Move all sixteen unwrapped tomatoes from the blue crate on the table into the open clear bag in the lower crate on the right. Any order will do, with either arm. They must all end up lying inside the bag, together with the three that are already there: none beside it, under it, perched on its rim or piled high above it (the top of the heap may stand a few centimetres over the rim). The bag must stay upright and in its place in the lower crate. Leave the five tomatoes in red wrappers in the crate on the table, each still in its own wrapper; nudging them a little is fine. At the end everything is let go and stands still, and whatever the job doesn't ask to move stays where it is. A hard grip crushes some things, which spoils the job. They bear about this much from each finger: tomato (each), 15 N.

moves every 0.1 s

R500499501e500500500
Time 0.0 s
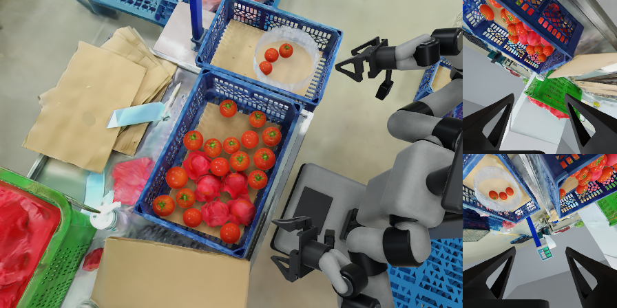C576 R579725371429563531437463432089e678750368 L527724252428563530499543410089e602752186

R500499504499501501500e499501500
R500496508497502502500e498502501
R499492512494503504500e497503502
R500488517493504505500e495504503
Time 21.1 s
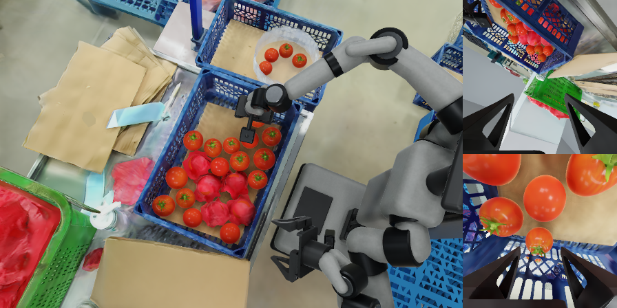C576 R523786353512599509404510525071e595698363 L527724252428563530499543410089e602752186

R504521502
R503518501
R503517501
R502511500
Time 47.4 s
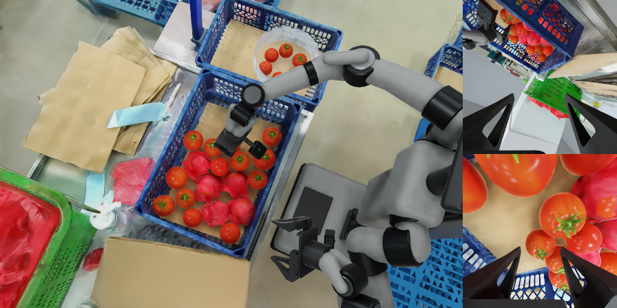C576 R502789330492600497444493418071e585713360 L527724252428563530499543410089e602752186

R499518499
R498517499
R499511499
R500504498
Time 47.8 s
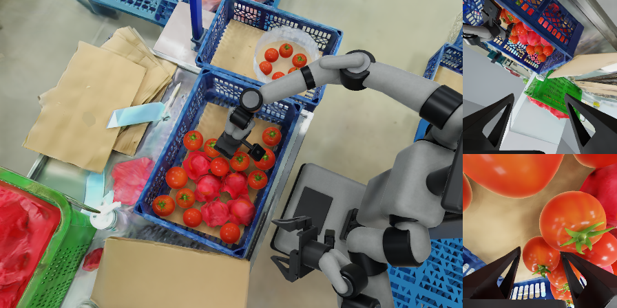C576 R502795329492600497444493418071e584716359 L527724252428563530499543410089e602752186

hold
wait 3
R499499500500500500495
R500500501500500500495
R501500500500500500495
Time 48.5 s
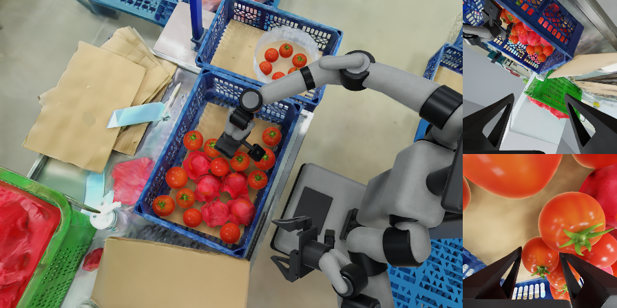C576 R502795329492600497444493418066e584716359 L527724252428563530499543410089e602752186

R500500500500500500495
R500499501500500500495
R500500501500500500495
R501500500500500500495
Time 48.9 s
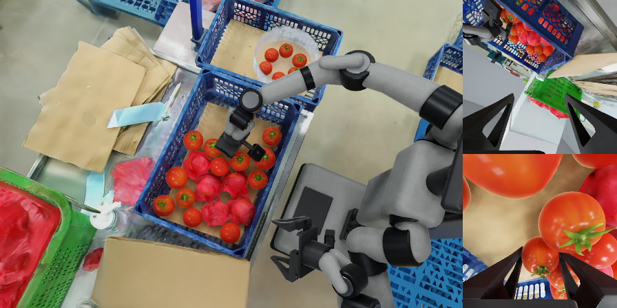C576 R502795329492600497444493418058e584716359 L527724252428563530499543410089e602752186

R500500500500500500495
R500500500500500500495
R500500500500500500495
R500500500500500500495
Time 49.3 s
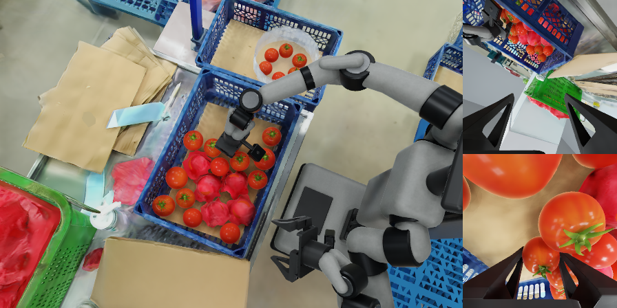C576 R502795329492600497444493418057e584716359 L527724252428563530499543410089e602752186

R501491500500500500508
R501482500
R502465503500503500500
R503453506500505499500
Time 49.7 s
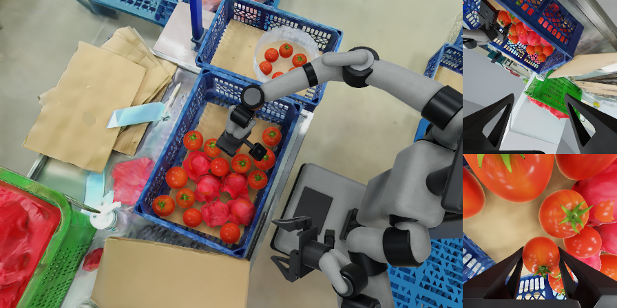C576 R503787328493600496442493419057e586712360 L527724252428563530499543410089e602752186

R505442513499508500500
R506437518498511500500
R509443530498513500500
R511451538499513500500
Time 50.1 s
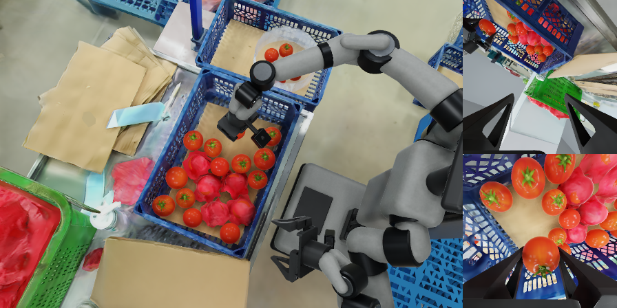C576 R506765335493600493431490428057e593701364 L527724252428563530499543410089e602752186

R512467537499512500500
R510478531499510500500
R505488515499505500500
R502495505
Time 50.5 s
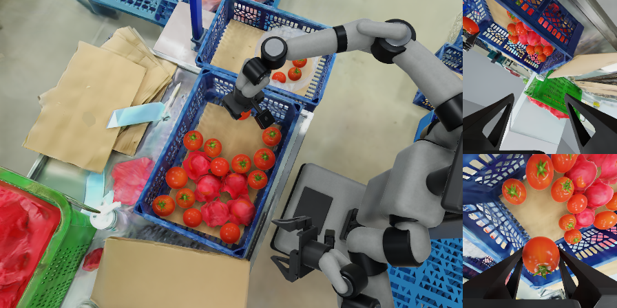C576 R509758346492599492424489436057e599696368 L527724252428563530499543410089e602752186

R500498499
R500498499
R500498499
R500498499
hold
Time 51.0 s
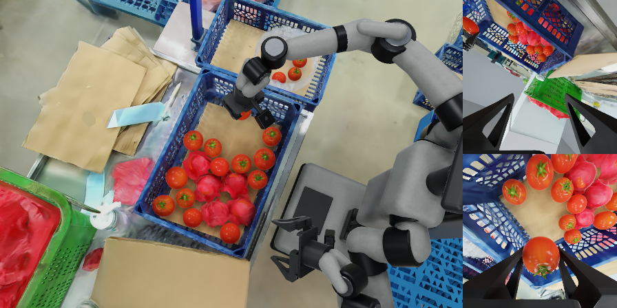C576 R509758346492599492424489436057e600696368 L527724252428563530499543410089e602752186

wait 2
R503494509501501500500
R506489518500502500500
R514484537500506500500
R521482553500511499500
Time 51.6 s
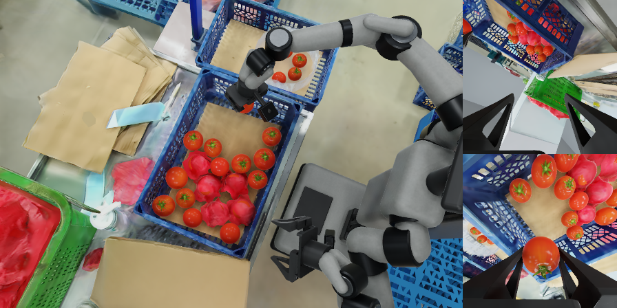C576 R512753353493599492421489440057e604694369 L527724252428563530499543410089e602752186

R528493566500517498500
R531504570499521499500
R532524568498527499500
R530536564497530500500
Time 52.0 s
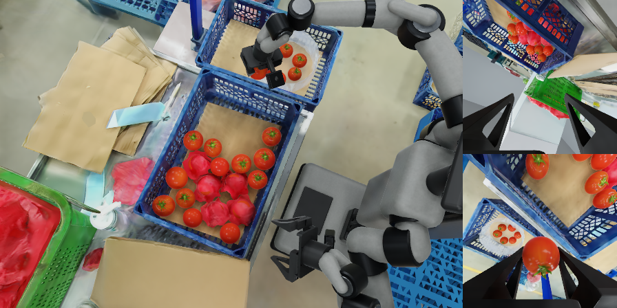C576 R523755379491599493406489468057e616693375 L527724252428563530499543410089e602752186

R527548554495531500500
R525555549494532500500
R524559545494533501500
R525560545493534502500
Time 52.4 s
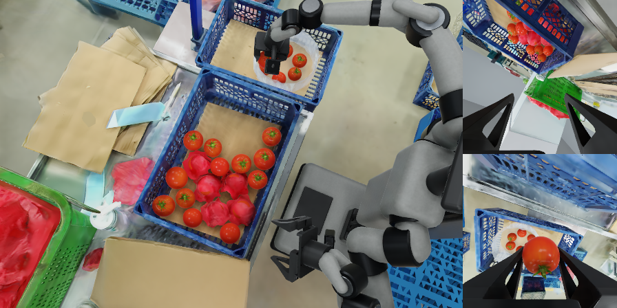C576 R531775398485598490402486513057e621698379 L527724252428563530499543410089e602752186

R525562543492534502500
R524564542492533502500
R523568539492531502500
R520570534492529502500
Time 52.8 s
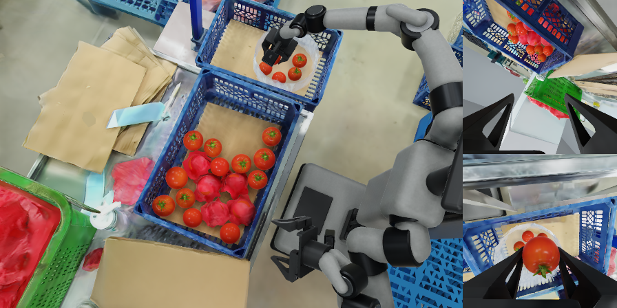C576 R539799413476596488418487556057e622709383 L527724252428563530499543410089e602752186

R512567523493523502500
R506566514493518501500
R500559502494512501500
R496553496496508501500
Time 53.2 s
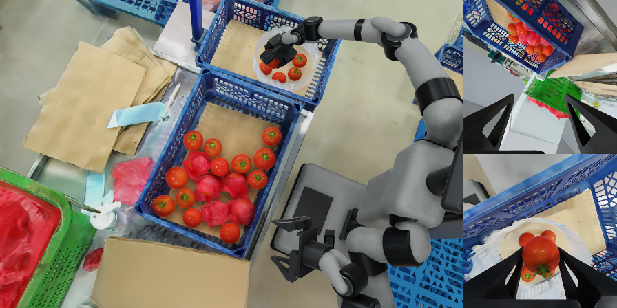C576 R541822419471595486435491575057e616724383 L527724252428563530499543410089e602752186

R497544496498504500500
R496537497
R495530496
R497527496
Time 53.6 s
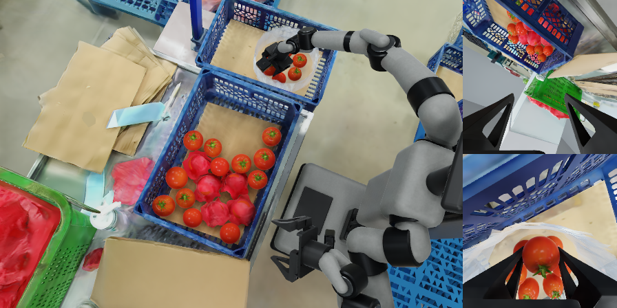C576 R539834419470594486437492577057e610734381 L527724252428563530499543410089e602752186

R498522497
R499519497
R500512497
R501506497
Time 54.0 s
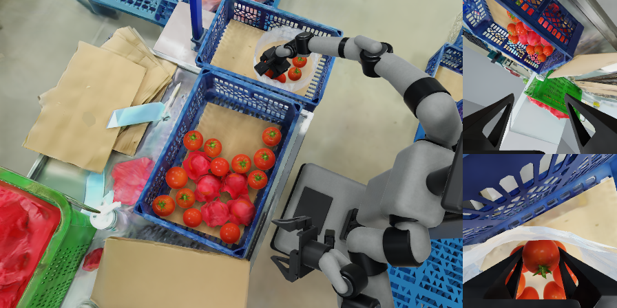C576 R538840418470594486437492577057e607738378 L527724252428563530499543410089e602752186

R502503499
R502502500
R502502500
R502502500
R503502501
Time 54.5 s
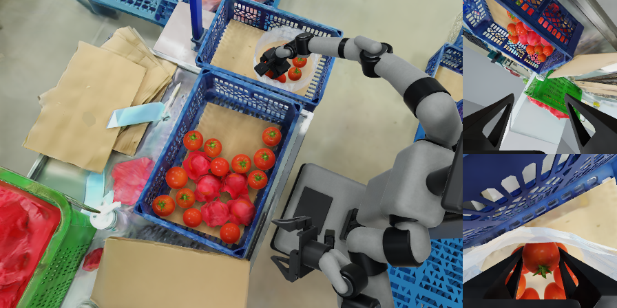C576 R538840418470594486437492577057e607738378 L527724252428563530499543410089e602752186

R502501501
hold
hold
R501499501500501500521
